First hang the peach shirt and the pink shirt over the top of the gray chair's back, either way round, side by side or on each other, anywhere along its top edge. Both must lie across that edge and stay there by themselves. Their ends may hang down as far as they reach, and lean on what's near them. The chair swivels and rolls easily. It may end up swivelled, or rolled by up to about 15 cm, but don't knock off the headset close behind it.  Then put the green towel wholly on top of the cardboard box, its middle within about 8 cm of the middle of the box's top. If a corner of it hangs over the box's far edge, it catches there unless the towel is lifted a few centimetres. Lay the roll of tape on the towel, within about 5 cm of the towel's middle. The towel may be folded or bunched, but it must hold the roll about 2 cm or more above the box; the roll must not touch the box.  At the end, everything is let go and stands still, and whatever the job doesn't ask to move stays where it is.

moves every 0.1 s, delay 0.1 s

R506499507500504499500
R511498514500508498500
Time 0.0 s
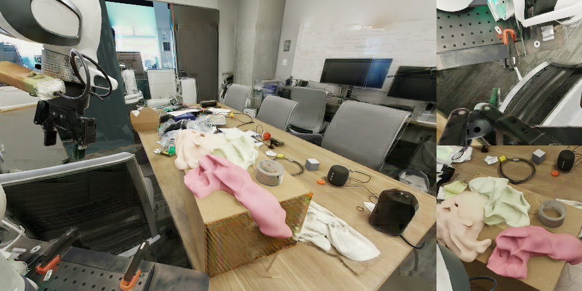C527 R409556344470593480409478534089e416456243

R524496531499517496500
R536494545498525494500
R547492559497531493500
R554492567495535491500
R557492571494537491500
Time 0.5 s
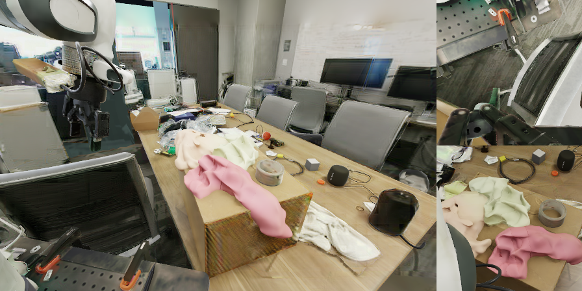C527 R420554357471595490422483560089e416453252

R557493573494537491500
R556494574494537491500
R556494574494537490500
R556495574494538490500
R556497575495538490500
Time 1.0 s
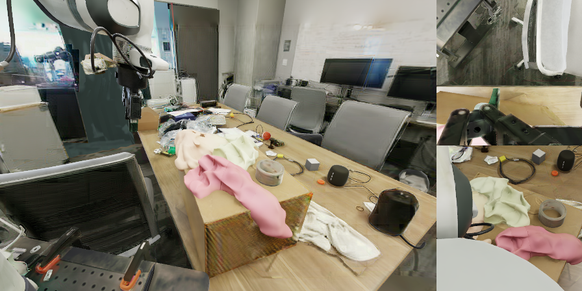C527 R441551381479598498458493590089e419449273

R556501575495539491500
R556505575495539491500
R556512575495539491500
R556516576496539491500
R553521573496538491500
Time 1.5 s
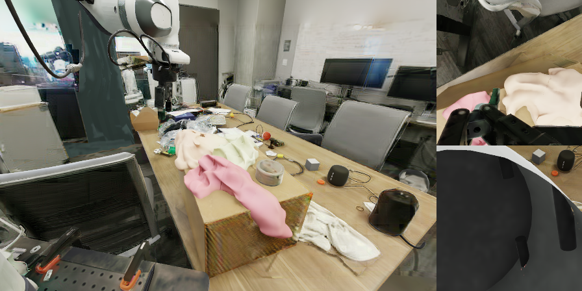C527 R460552406491600502506499600089e428451296

R551523569496536492500
R542520557497529493500
R534516546498522495500
R523509530499514496500
R514502518499508497500
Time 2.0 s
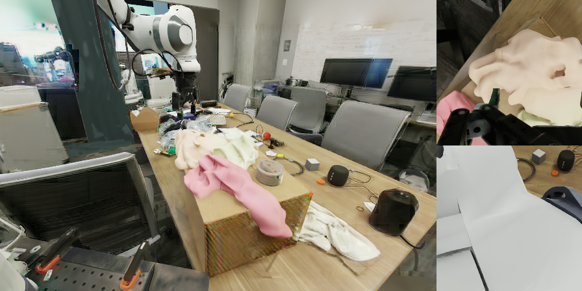C527 R473561423498600500540500592089e435458314

R508497510499504498500
R505495506
R504495503
R504496502
R503498501
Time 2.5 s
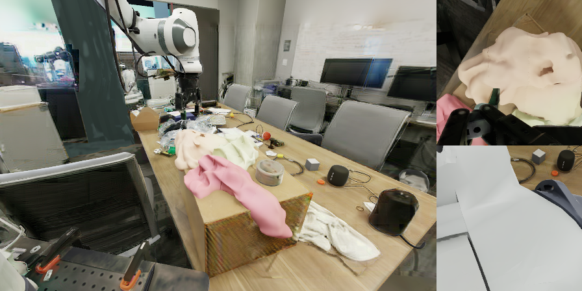C527 R475560426500600501543499590089e437460317

hold
hold
hold
hold
hold
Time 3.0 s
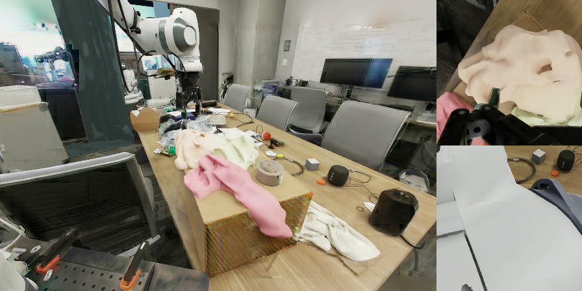C527 R476560426500600500543500590089e437461318

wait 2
R500507501
R502515503
R504531507
R506545511
R506552513
R506554512
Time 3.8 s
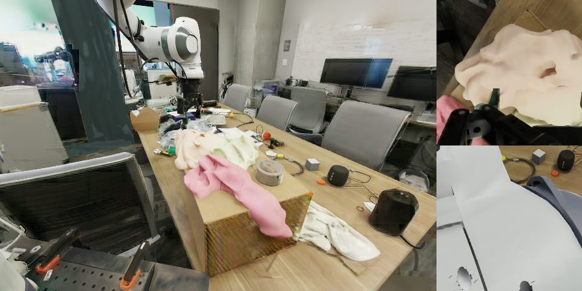C527 R476570427499600498543503590089e438464322

R504546509
R503537507
R502528505
R501522503503501499500
R501514502503501499460
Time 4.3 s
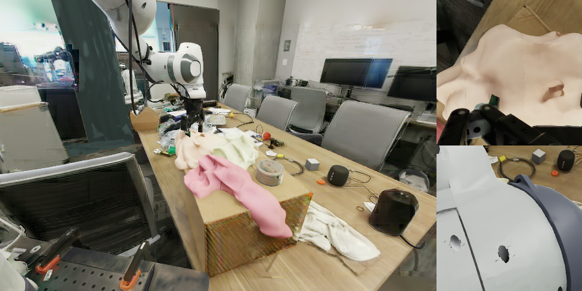C527 R477584429499600497543503590089e441469328

R501508501503501499460
R500504501503500499460
R500502501503500499460
R500501500502500499460
R499500498501500500460
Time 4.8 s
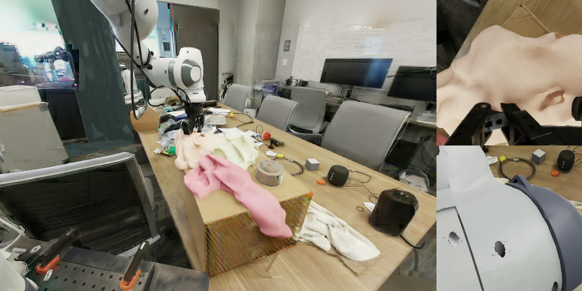C527 R478587430500600499543501590051e441470329

R499500496500500500460
R499500496500500500460
R499500496500500500460
R499500496500500500460
R499500497
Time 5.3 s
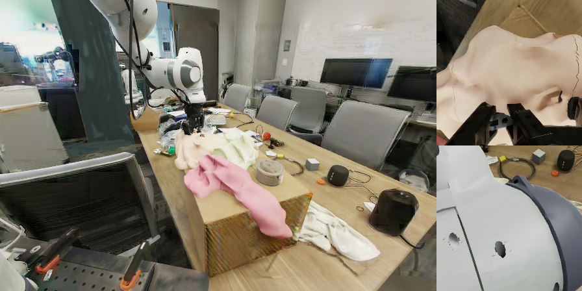C527 R478587430500600500543500590049e441469328

R499500497
hold
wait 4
R498490501
R497481502
R492458504
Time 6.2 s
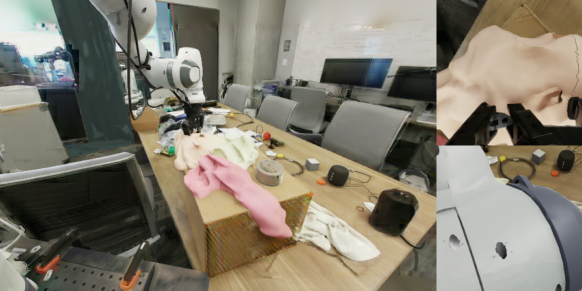C527 R477585429500600500543500590049e439467326

R488437506
R482418509499499500490
R478408512500497500490
R472407515500494501490
R469410518501492501490
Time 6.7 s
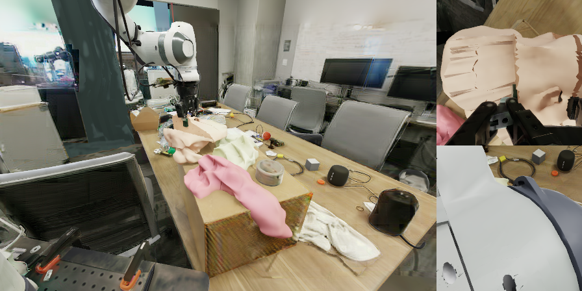C527 R470562430501600499541501591049e436463322

R460419522500490501490
R451428525500488501490
R439447531500487501490
R431462535500486501490
R425481536499486501490
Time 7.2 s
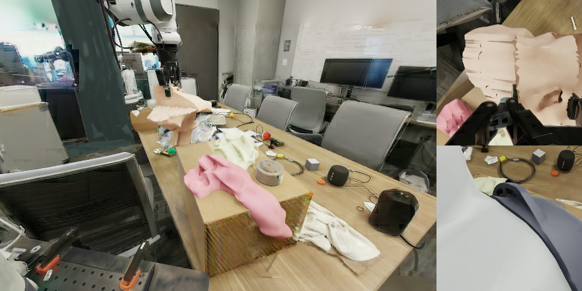C527 R450536437501600500529500596049e430461320

R423494539499487501490
R423506536499489500490
R422513533499489500490
R423520523500489501490
R422523515500489501490
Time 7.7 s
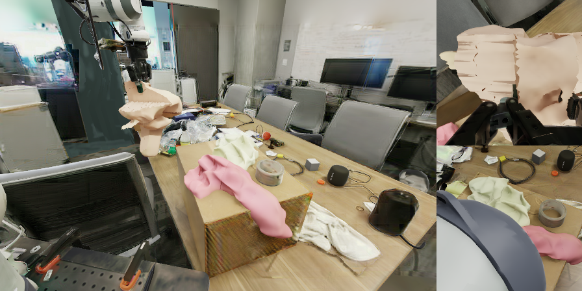C527 R419539444501600499514501599049e423464325

R425527506501490501490
R427531500502490501490
R429536493502490501490
R430539488502489501490
R429539486502489501490
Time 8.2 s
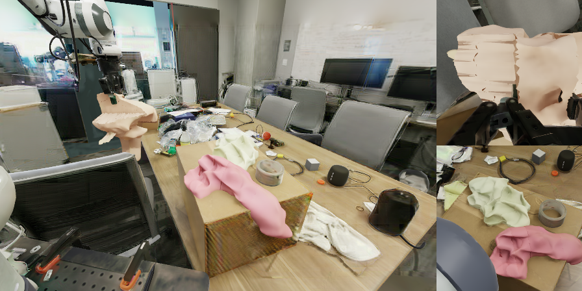C527 R390552441501600497500503600049e415466327

R429539485503490501490
R429539484503490501490
R429540484503490501490
R430541483502490501490
R430543483502490502490
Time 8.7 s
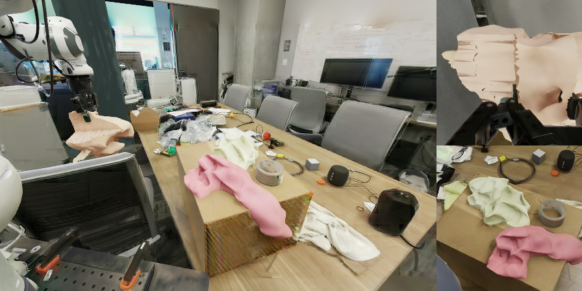C527 R363568431502600498486503599049e408467327

R432545482502490502490
R433547481502490502490
R438547480502490502490
R440546480502491502490
R452537485502493503490
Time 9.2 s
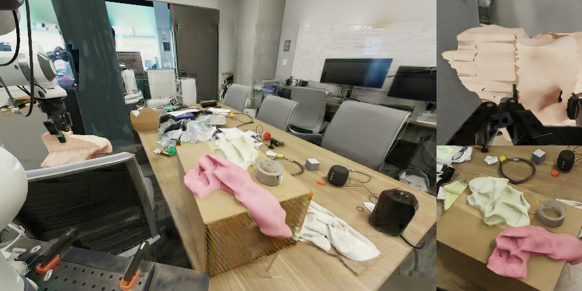C527 R338588418502600498472503596049e400472330

R462528491502494503490
R477514500502497503490
R487504507502499502490
R491499509
R492497509
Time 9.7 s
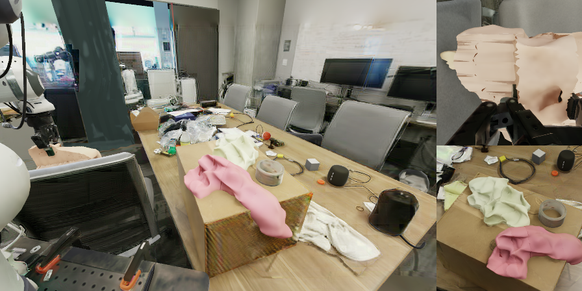C527 R333594414502600499468502595049e396474331

R491497509
R491497508
R492497508
R493499507
R495500506
R498502504
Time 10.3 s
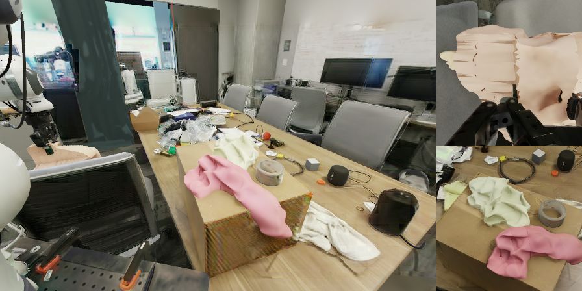C527 R331593416501600500469500595049e396475332

R500502502
hold
hold
hold
hold
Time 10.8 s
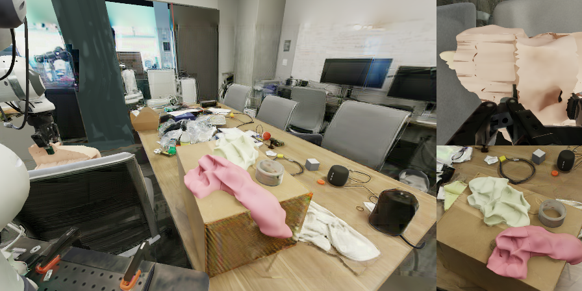C527 R330594417500600500469500595049e397474331

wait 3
R503491493
R505484487
R509468475
R515454462
R520444451
R524439443
R527438439
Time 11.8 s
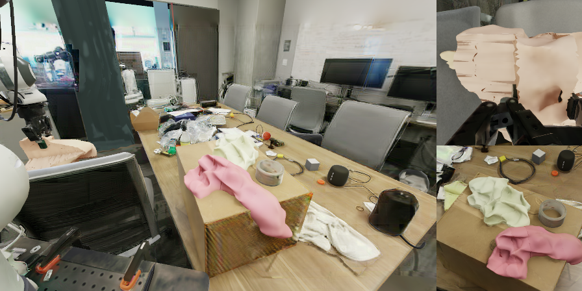C527 R331580410499600502468498595048e400467323

R528439438497500499490
R529442439497500500490
R529443439497499500490
R529447436496499499490
R529449434496499499490
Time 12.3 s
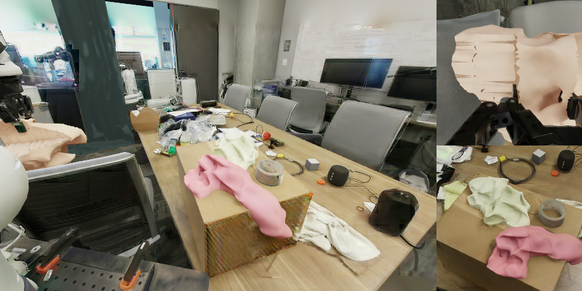C527 R337555393499600503469497595048e407454300

R529452433496499499490
R529453434496499500490
R528453435497499500490
R527454435
R526458433
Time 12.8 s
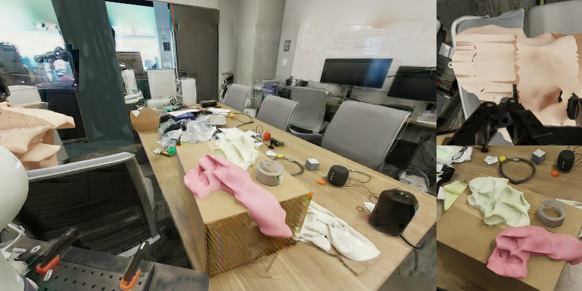C527 R344539375501600502469499595048e413449280

R526462430
R526472429498499502490
R526480429498499502490
R526490430498499502490
R526496431497499502490
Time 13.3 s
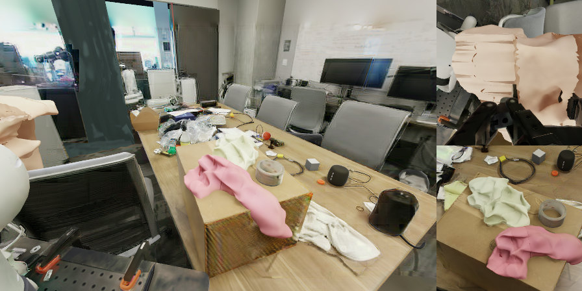C527 R351527354502600502469499595048e420451258

R520514447497499503490
R515529463498499503490
R508542481497499503490
R502550494498499503490
R497552504498499504490
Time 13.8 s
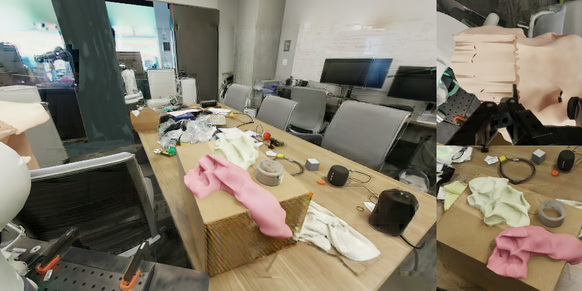C527 R357537342503600502469499595048e425454247

R493550509497499504490
R492546513497499504490
R491543515497499503490
R492544512496499502490
R494547507495499501490
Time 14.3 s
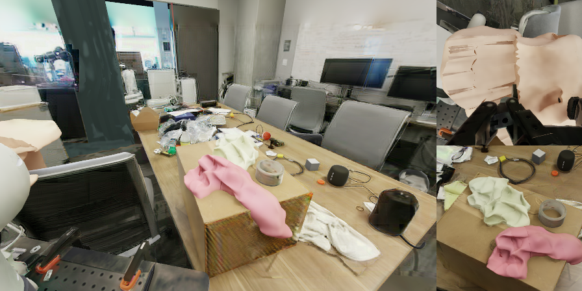C527 R354548350500600505469495595048e422452252

R496545501494499500490
R497542497493499499490
R498537495494499499490
R497529501496500500490
R498518504
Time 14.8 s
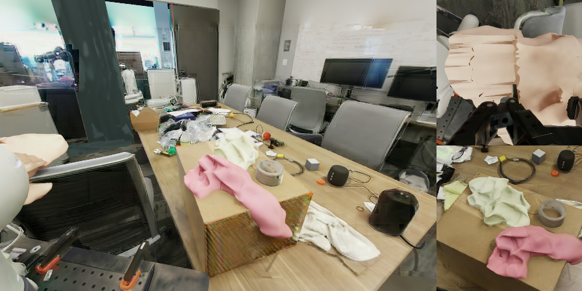C527 R352561351501600500468500595048e418450261

R500510504
R500504503
R500502502
hold
hold
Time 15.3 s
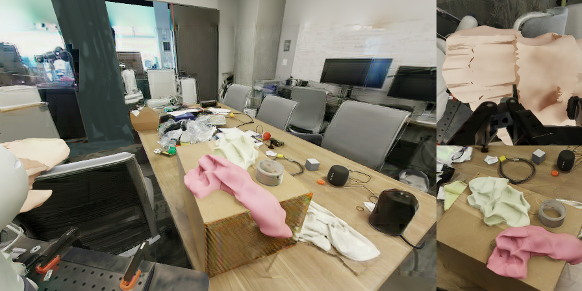C527 R352563352501600499468501595048e416449264

hold
hold
hold
hold
hold
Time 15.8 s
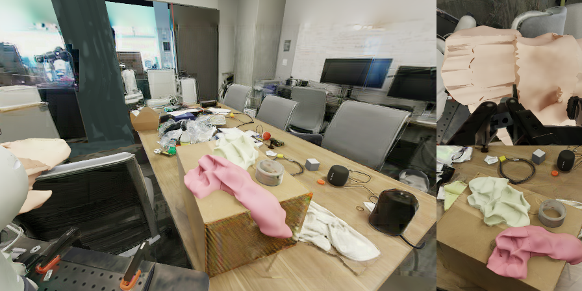C527 R352564353500600499469501595048e416449264

hold
R500499499500500501540
R500499499500500501540
R500498499500500501540
R500498499500500501540
R501488498500499500531
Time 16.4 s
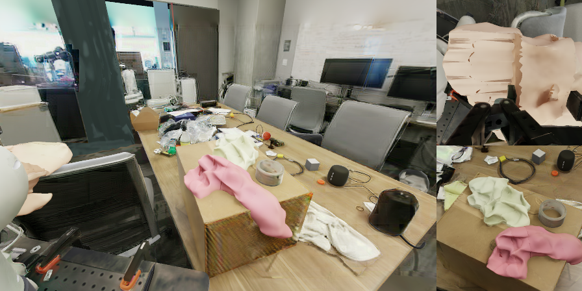C527 R352564353500600500469500595067e416449264

R502478498500499500522
R506454499500499500513
R511434498499500500505
R537437500499496500500
R560450503498492500500
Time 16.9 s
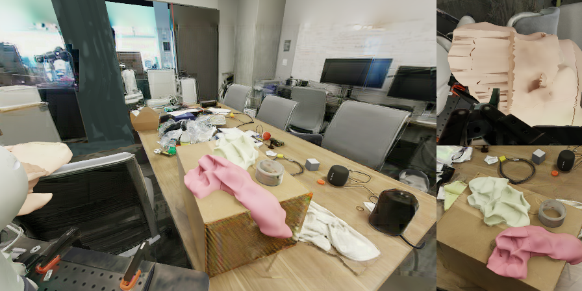C527 R353550355500600501468499595089e418450259

R582473504498489500500
R593491505498488499500
R598502503498487499500
R597507501499487498500
R596507500499487499500
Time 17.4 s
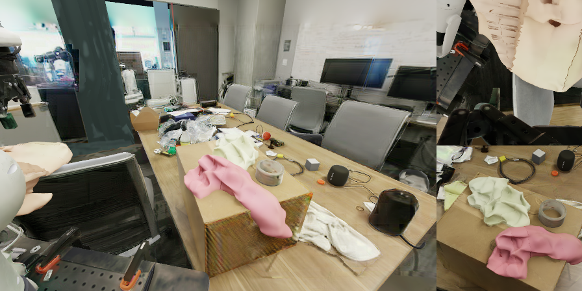C527 R384544361499600501456499590089e423453249

R594506500499486499500
R593506501499486499500
R591506502499486499500
R590507504499486500500
R589508506499486500500
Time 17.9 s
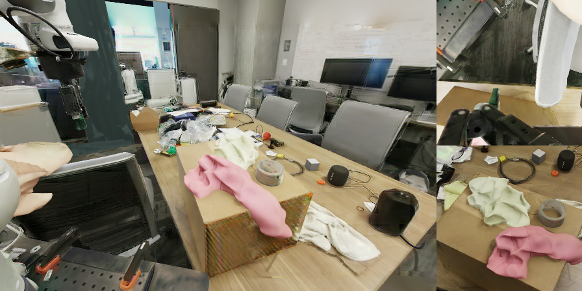C527 R420546364500600500443500582089e425454246

R589509508500486500500
R589510511499486499500
R589509513499486499500
R590509515498486499500
R591510516497486499500
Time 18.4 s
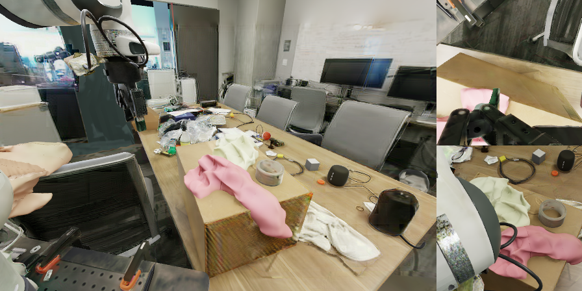C527 R453548367499600502431498573089e427453252

R592512517497486499500
R593518517497486499500
R593523517497486498500
R588530516496486498500
R582534516496486499500
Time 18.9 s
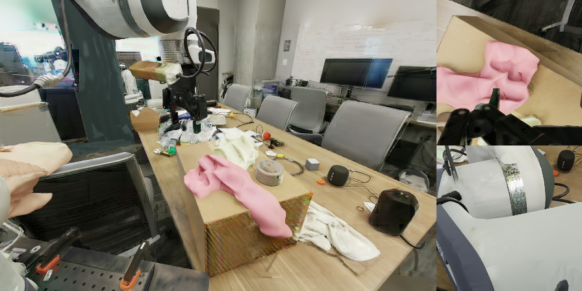C527 R489555372499600502420498560089e431450270

R565531515497489499500
R552526513497491499500
R532516510497494499500
R517508507498496499500
R508502505
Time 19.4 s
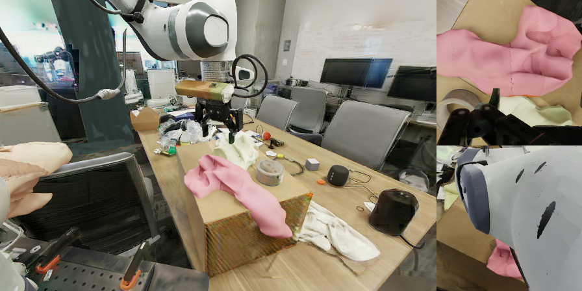C527 R503563375500600500415500553089e434450286

R504500502
R502499501
hold
hold
hold
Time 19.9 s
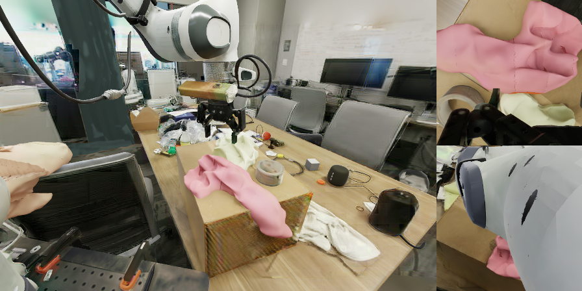C527 R505562375501600500415501552089e434450288

hold
hold
hold
hold
hold
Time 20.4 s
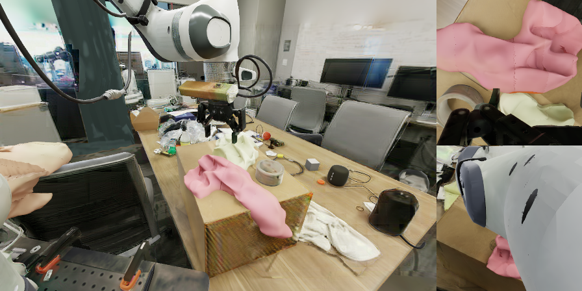C527 R504562375500600500414500552089e434450289

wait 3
R500508500
R500516500
R502532500
R503546500
R503554499
R502556498500499500500
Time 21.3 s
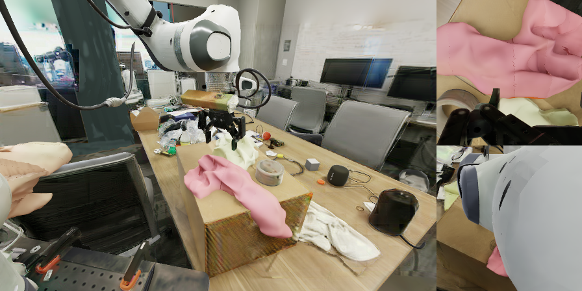C527 R505572376499600500415500552089e435451294

R502548498
R502540497
R502531497
R501525498
R500517498502500499460
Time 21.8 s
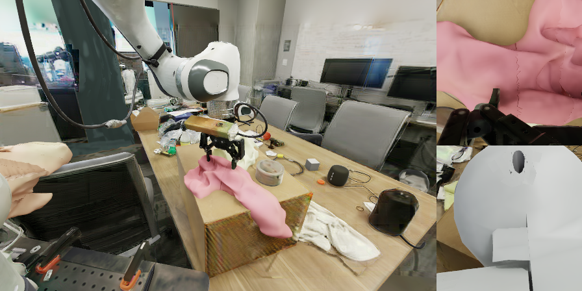C527 R506587375499600498414500552088e435455305

R499510499502500499460
R498506499502500500460
R497503499502500500460
R497502498502500500460
R497502498501500500460
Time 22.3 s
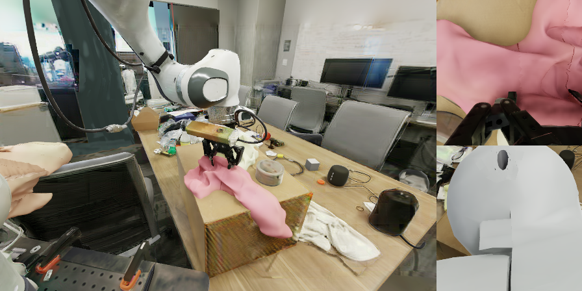C527 R506589376499600499415500552049e436455307

R497502497501500500460
R498502497501500500460
R498502497501500500460
R498502497500500500460
R498502497
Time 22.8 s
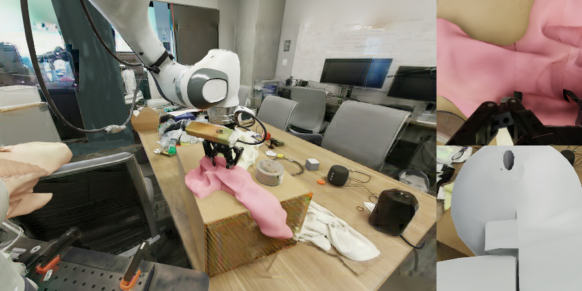C527 R506589376499600500415500552047e436455307

R498502497
R498502497
R498492497
R498481497
R498457497
R498433497
R495411497
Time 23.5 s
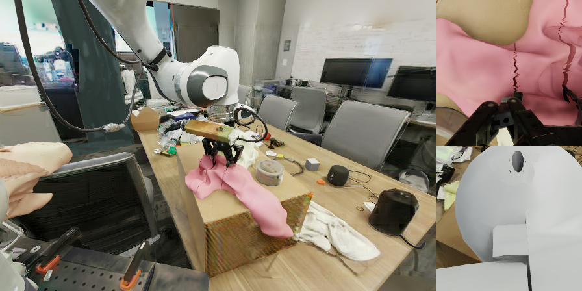C527 R506584376500600500414500551047e435454301

R493398496
R485394495500505501490
R474393498501508501490
R462394501501511501490
R458399495500513500490
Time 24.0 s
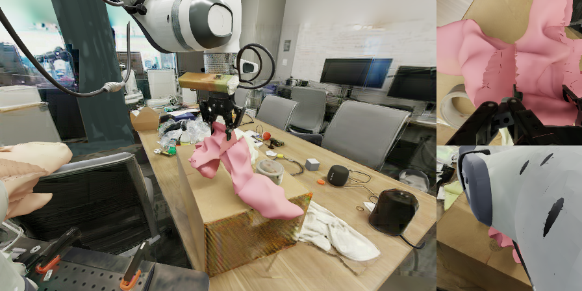C527 R501550375499600501416498555047e433450281

R448415487498515500490
R440429482497517499490
R429453478496517499490
R422472475496517499490
R417491472497516499490
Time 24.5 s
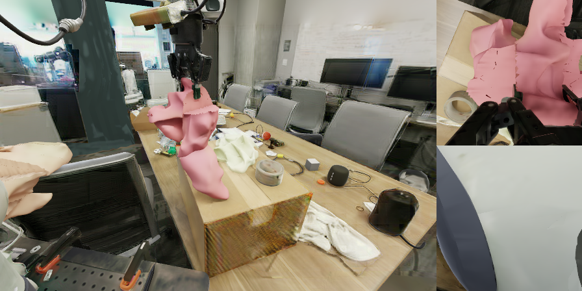C527 R477525373498600502427497568047e428450262

R416502470497516499490
R415510470498516499490
R414513472498516500490
R414518475499516500490
R415522479499516501490
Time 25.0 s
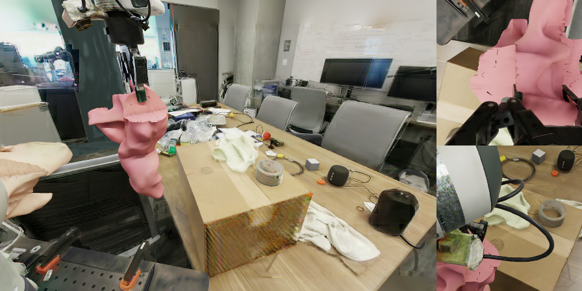C527 R444530366500600500439500579047e422453249

R418524491500516501490
R422525504500515501490
R434519523500511500490
R443513538500508501490
R453507553499505501490
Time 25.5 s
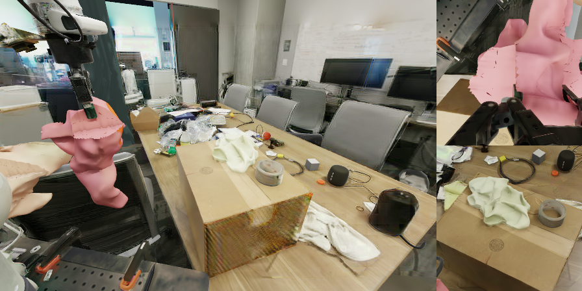C527 R415540368501600502450499587047e419453250

R459503563498504502490
R466510560497503502490
R471520554497503502490
R482535534496503502490
R490544517497503501490
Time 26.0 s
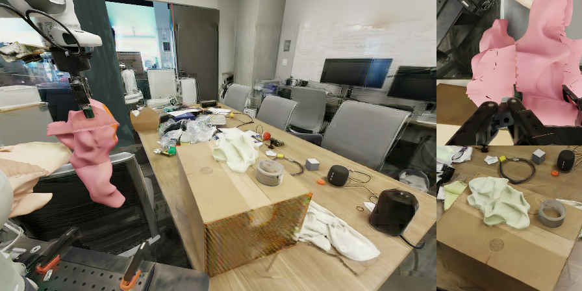C527 R406546384500600502451498587047e418449265

R496543503497503501490
R499539496498503500490
R500531493
R501527493
R501523493
